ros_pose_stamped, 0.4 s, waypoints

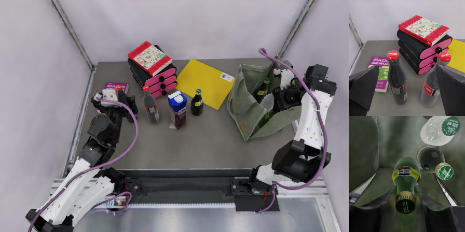R 284 -395 217, 47 19 -86, 36 -93 -1, 28. L 280 244 327, 100 0 6, 0 -100 0, 85. Camera -172 13 959, 49 3 -87, 0 -100 -4
right_pose: {position: {x: 0.2838, y: -0.3945, z: 0.2166}, orientation: {x: -0.949, y: -0.176, z: -0.257, w: 0.055}}
right_gripper: {position: 0.0278}
left_pose: {position: {x: 0.2805, y: 0.2440, z: 0.3265}, orientation: {x: -0.684, y: 0.001, z: -0.729, w: 0.000}}
left_gripper: {position: 0.0853}

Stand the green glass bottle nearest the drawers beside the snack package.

right_pose: {position: {x: 0.3019, y: -0.3635, z: 0.4010}, orientation: {x: -0.860, y: -0.166, z: -0.473, w: 0.097}}
right_gripper: {position: 0.0000}
left_pose: {position: {x: 0.2805, y: 0.2440, z: 0.3266}, orientation: {x: -0.684, y: 0.001, z: -0.729, w: 0.001}}
left_gripper: {position: 0.0860}
